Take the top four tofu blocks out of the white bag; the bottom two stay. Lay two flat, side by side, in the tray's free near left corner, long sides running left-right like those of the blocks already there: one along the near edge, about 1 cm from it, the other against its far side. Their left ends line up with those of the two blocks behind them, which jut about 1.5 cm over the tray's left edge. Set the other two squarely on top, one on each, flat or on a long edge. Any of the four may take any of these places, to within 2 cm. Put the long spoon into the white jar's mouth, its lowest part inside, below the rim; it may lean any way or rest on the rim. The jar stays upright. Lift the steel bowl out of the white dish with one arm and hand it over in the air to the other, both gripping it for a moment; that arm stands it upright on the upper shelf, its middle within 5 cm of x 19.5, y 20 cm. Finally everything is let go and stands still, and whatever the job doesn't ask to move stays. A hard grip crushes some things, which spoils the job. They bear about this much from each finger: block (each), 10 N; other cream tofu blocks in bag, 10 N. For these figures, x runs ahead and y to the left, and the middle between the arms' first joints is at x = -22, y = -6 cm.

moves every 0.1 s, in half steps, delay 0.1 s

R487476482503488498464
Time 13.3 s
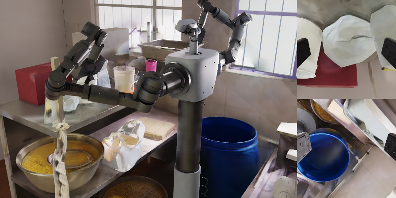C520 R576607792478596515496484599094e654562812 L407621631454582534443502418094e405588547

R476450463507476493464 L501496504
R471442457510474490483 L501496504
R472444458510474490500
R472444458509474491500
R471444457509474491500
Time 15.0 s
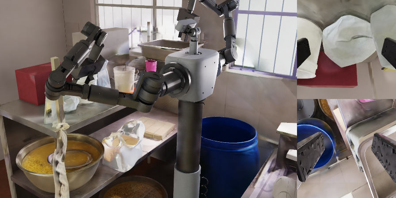C520 R553583775481596520447473580060e622537801 L407621631454582534443502418094e405588547

R364542503511464487500e381490485
R351554499512458486500e367498480
R349566496515454487500e362510477
R351580492517454485500e362522474
R358588485517452485500e366530469
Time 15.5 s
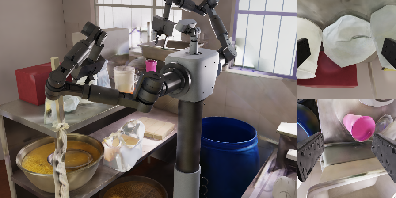C520 R514596775483595525418473550060e591537797 L407621631454582534443502418094e405588547

R373588478515454487500e380538468
R392582477512458489500e396540469
R412574477510464490500e416538472
R437558481509474491500e437530474
R465534486506486495500e463518483
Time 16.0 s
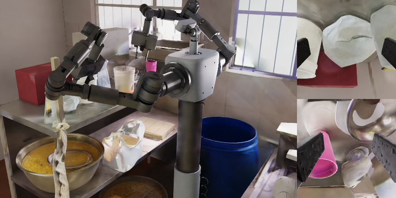C520 R484617771483594530403478512060e563545790 L407621631454582534443502418094e405588547

R488514494e485506493
hold
hold
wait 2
R494538512512504496500e474510484
R482614540543514491500e419536443
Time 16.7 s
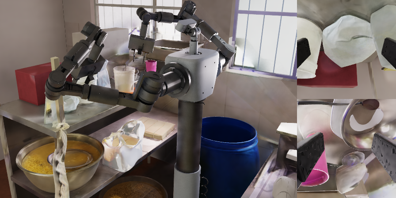C520 R481621770483593533402480508060e557549787 L407621631454582534443502418094e405588547

R473650552567514493500e386556407
R476610532555502497500e410550420
R489542508522496499500e464522464
R498506501
hold
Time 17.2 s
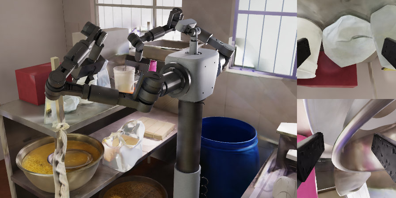C520 R476646778489575565402480507060e540557773 L407621631454582534443502418094e405588547

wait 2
R500500500500500500494
R500500500500500500494
R500500500500500500488
R500500500500500500488
R500500500500500500488
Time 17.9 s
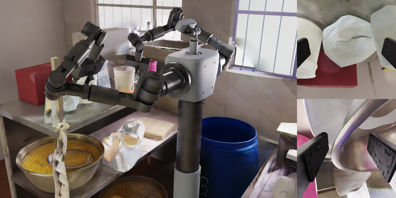C520 R476646778489575565402480507047e540557773 L407621631454582534443502418094e405588547

R500500500500500500488
R500500500500500500488
R500500500500500500488
R500500500500500500488
R500500500500500500488
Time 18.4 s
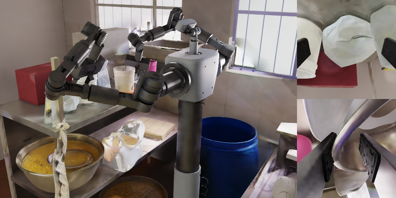C520 R476646778489575565402480507023e540557773 L407621631454582534443502418094e405588547

R500500500500500500488
R500500500500500500490
R499500498500500500492
R500500500500500500495
R500500500500500500495
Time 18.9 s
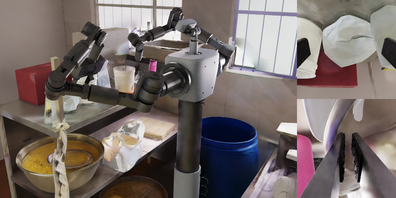C520 R476645778489575565402480507008e540557773 L407621631454582534443502418094e405588547

R500500500500500500495
R500500500500500500495
R500500500500500500504
hold
hold
hold
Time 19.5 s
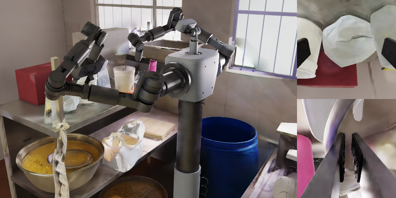C520 R476645778489575565402480507007e540556773 L407621631454582534443502418094e405588547

R506454495
R513410491
R516410488
R521426485
R523430484
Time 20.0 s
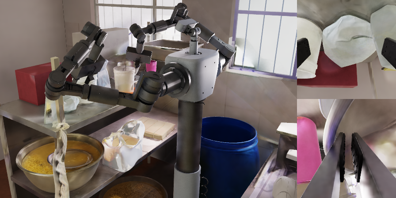C520 R479630776489576565402480506007e545549771 L407621631454582534443502418094e405588547

R523430484
R523430484e523472494
R523430484e523474494
R535430463
R547430442
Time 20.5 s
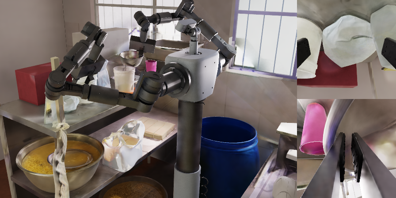C520 R486611771489576565402481506007e552540768 L407621631454582534443502418094e405588547

R550430436
R552430435
R552430435
R551430434
R527460463
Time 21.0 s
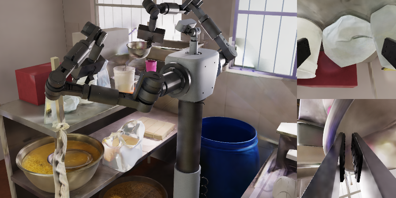C520 R500592753489576564402481506007e560529759 L407621631454582534443502418094e405588547

R506490491
hold
hold
L503502500499500498500e501496502
L513504501492504496500e501484509
L525506504484508492500e503468518
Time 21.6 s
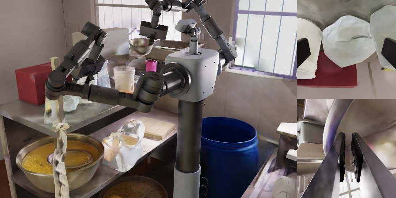C520 R502589750489575565402480506007e563527755 L408621631455583533442500419094e406585549

L536506506479510488500e506454525
L547504503475512483500e511440529
L554500500470512480500e517428534
L560490498469510478500e524416540
L566480499470506475500e534408540
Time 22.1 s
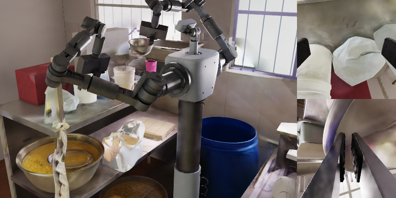C520 R502589750489575565402480506007e563527755 L420622631471594516434492426094e409572555

L569470499471502474500e544400540
L570458504473498473500e555398539
L567446511478494474500e566398536
L566436519486488473500e574400530
L560430531492484476500e580406526
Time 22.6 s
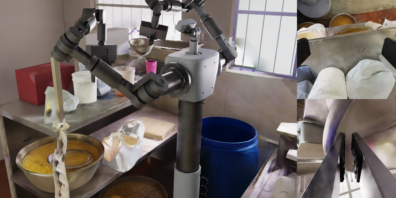C520 R502589750489575565402480506007e563527755 L438612633497600492432492427094e422546566

L551424540499482478500e586412524
L542420548506480481500e589422517
L533418553512478486500e587432514
L523420552516478491500e584442511
L515422551518482494500e579452507
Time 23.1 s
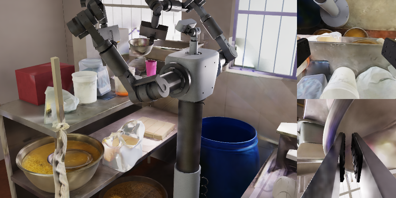C520 R502589750489575565402480506007e563527755 L450591645517599498446507416094e444525571

L507428547519486496500e568462505
L503440538518488497500e557472503
L502454526513490501500e541480502
L501472514508494501500e524490500
L501490504e507496500
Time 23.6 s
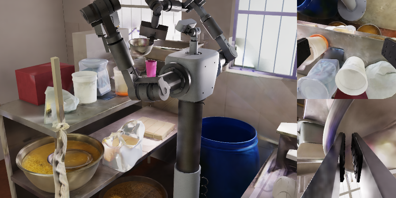C520 R502589750489575565402480506007e563527755 L451575655519597514457521412094e459516572

hold
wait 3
R494502495499496498500e498500497
R475510476496484498500e494502492
R452516451494468495500e489504488
R433520425491452491500e486506481
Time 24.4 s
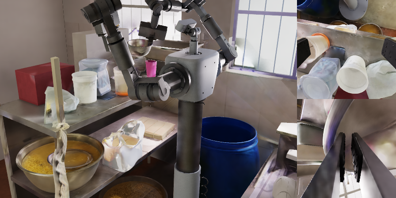C520 R498590746484577562402481498007e562527754 L451575655519597515457522412094e460516572

R422520403489442491500e484506477
R418518387488436494500e482508476
R417514375492432496500e481508474
R422508369494430499500e482508471
R429502368496432501500e482508476
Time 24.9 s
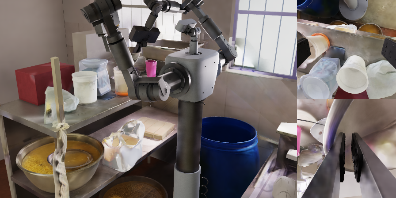C520 R477594717458583538419485444007e557529748 L451575655519597515457522412094e460516572

R442496379498440504500e482510476
R456494396499450506500e488508479
R470494421501462504500e491506484
R483496453500480503500e495504489
R494498482498494501500e498502497
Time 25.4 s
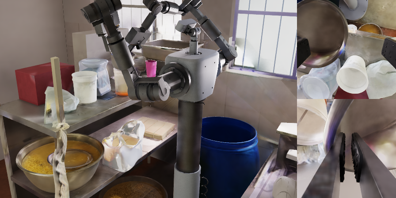C520 R464593689443581513455482412007e554531743 L451575655519597515457522412094e460516572

hold
hold
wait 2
L498504501497506500500e495502511
L493514507496518501500e487506527
L489528515492534503500e476512545
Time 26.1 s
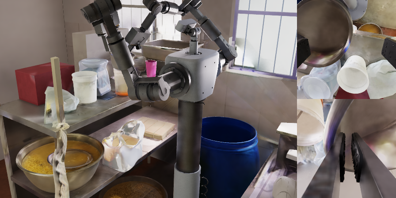C520 R464593689443581513456482412007e553531742 L451576656520597513452521415094e458517576

L487536519491546504500e467518561
L486544522491554501500e464526570
L488548524490558497500e462530574
L490548524489556495500e464534576
L494546522491550494500e469534567
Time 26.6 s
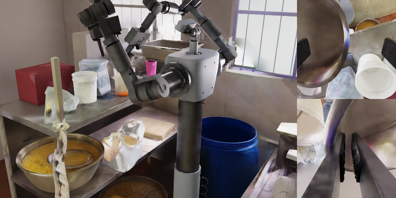C520 R464593689443581513456482412007e553531742 L447586662521598495416516449094e451522591

L497536517494538495500e476528549
L499522508498522497500e486518528
L500508503499508498500e494508509
hold
hold
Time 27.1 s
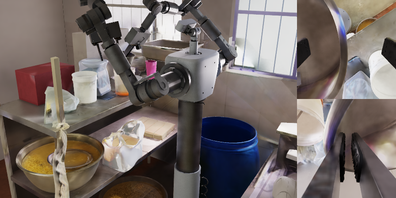C520 R464593689443581513456482412007e553531742 L447591664522597488408517465094e446527600

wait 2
L500500500500500500494
L500500500500500500494
L498500501500500500488
L500500500500500500488
L500500500500500500488
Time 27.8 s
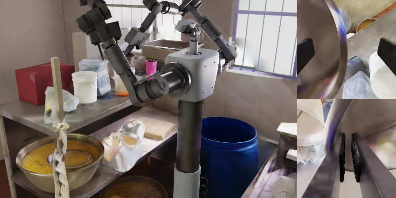C520 R464593689443581513456482412007e553531742 L447591664522597488408517465079e446527600

L500500500500500500488
L500500500500500500488
L500500500500500500488
L500500500500500500488
L500500500500500500488
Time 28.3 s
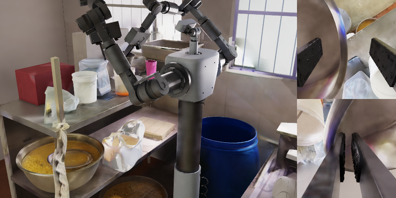C520 R464593689443581513456482412007e553531742 L447591664522597488408517465058e446527600

L500500500500500500488
L500500500500500500488
L500500500500500500488
L500500500500500500488
L500500500500500500488
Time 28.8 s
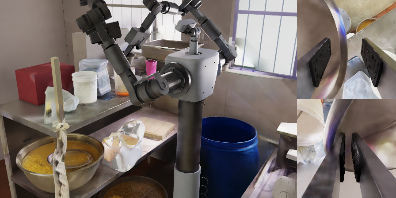C520 R464593689443581513456482412007e553531742 L447591664522597488408517465036e446527600

L500500500500500500488
L500500500500500500488
L500500500500500500488
L500500500500500500489
L500500500500500500491
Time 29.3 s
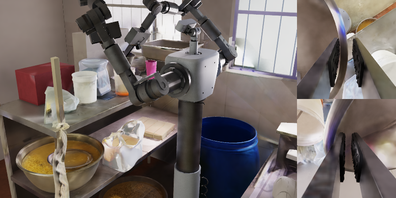C520 R464593689443581513456482412007e553531742 L446591664522597488408517465013e446527600

L500500500500500500494
L501500502500500500495
hold
hold
hold
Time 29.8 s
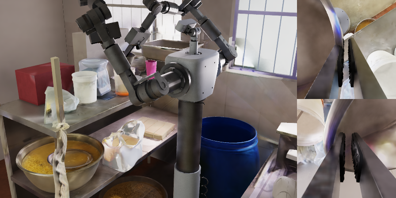C520 R464593689443581513456483412007e553531742 L446592664521597488408515464004e446527600

L503500500502502499504
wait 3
R500500500500500500539
R500500500500500500539
R500500500500500500521
hold
hold
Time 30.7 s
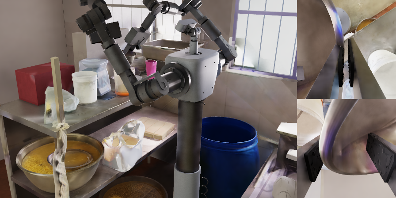C520 R464593689443581513456482412046e555530742 L446592664522597488408516465004e446527600

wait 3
R521468495
R545434490
R544436500
R535450511
R533454515
R533454515
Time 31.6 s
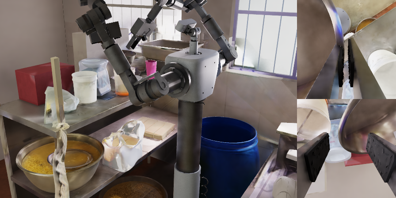C520 R473580689443581512455482412046e561526743 L446592664522597488408516465004e446527600

R517472507
R504492502
R500500500
hold
L482520496499496498500e486506495
L441574483499490498500e456524477
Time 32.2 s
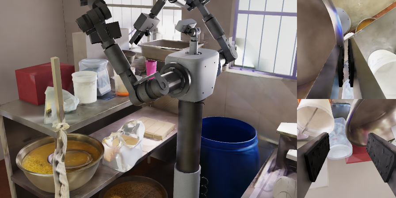C520 R476575690443581512455482412046e564524744 L446592664522597488408517465004e445529599

L402636460498482497500e422544453
L393680437496480495500e404562439
L413692425495482494500e407570434
L446666428496486495500e426564442
L476606450499492496500e456542460
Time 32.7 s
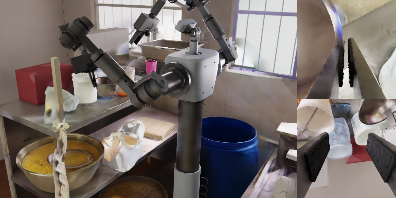C520 R476575690443581512455482412046e564524744 L424633650527596489415518451004e427540588

L493540483e484518485
L499506496
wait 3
L500502500
L500504500
L500504500
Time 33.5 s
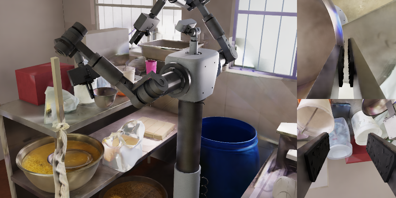C520 R476575690443581512455482412046e564524744 L422642646529595489416520449004e422545583

L500504500
L499506498
L500506500
L500504500
L500504500
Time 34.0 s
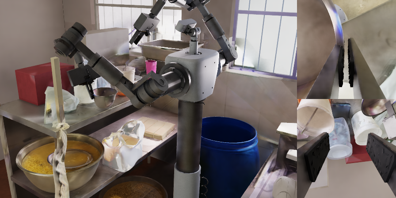C520 R476575690443581512455482412046e564524744 L422643646529595490416520449004e421546583

L500506500
L500506500
L499504498
L499504498
L500506500
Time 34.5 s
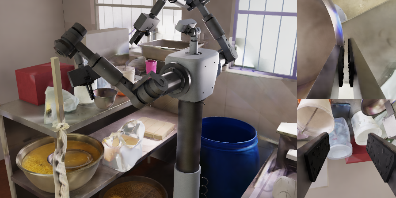C520 R476575690443581512455482412046e564524744 L422644646529595490416520449004e421546583

L500506500
L500504500
L500504500
L500500500
L500500500
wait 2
L500500500500500500537
L500500500500500500537
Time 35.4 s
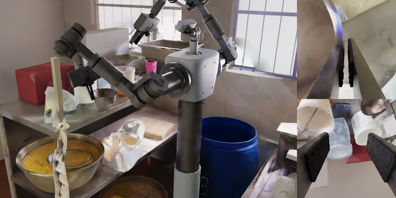C520 R476575690443581512455482412046e564524744 L422645646529595490416520449013e421546583

L500502500500500500519
hold
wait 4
L488462504
L476424508
L478416496
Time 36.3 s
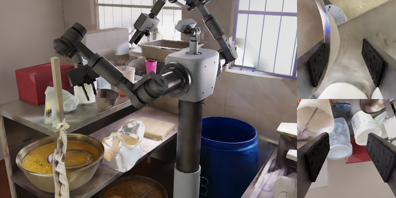C520 R476575690443581512455482412046e564524744 L420641646529595489416520449040e421545583

L484422482
L491456487
L498490497
hold
hold
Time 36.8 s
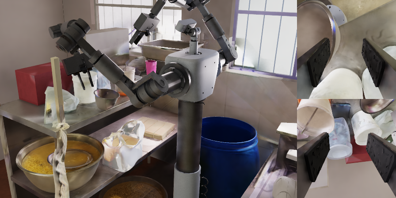C520 R476575690443581512455482412046e564524747 L417627645528595490416520449040e425542582

R499510518504498499500e499502513
R495536565514490495500e497508544
R495570622526482488500e497518581
R502606666533476481500e498530610
R520638688536472474500e501544628
R544660690535468467500e506554631
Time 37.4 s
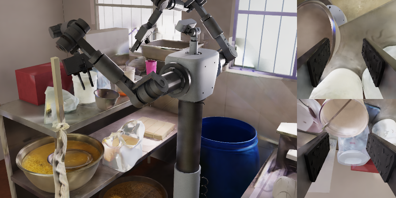C520 R477593719449583522471507405046e564529763 L417627645528595490416520449040e425542582

R567668674532466462500e513560624
R579656643524468465500e518558606
R574624602516472471500e518550583
R551576557507484483500e512532551
R520528520501496494500e506512518
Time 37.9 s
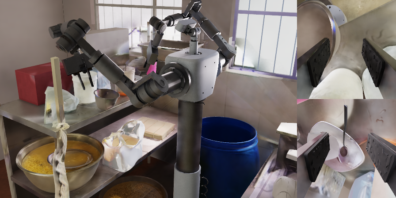C520 R494632757467589531505534406046e567542790 L417627645528595490416520449040e425542582

R502504503
hold
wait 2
R487532512500504500500e481516501
R467594533500514500500e450548506
R469606535500516497500e445554506
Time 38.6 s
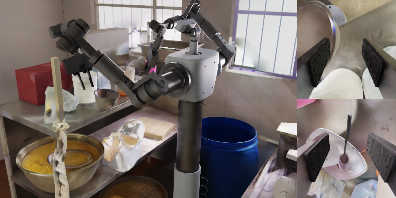C520 R492639761469590532504534406046e566545792 L417627645528595490416520449040e425542582

R486554515500506497500e471528501
R498512501
hold
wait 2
R500498500500500500494
R500498500500500500494
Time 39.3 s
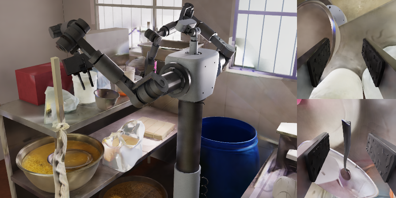C520 R490650764472590533500534406044e559552793 L417627645528595490416520449040e425542582

R500500500500500500488
R500500500500500500488
R500500500500500500488
R500500500500500500488
R500500500500500500488
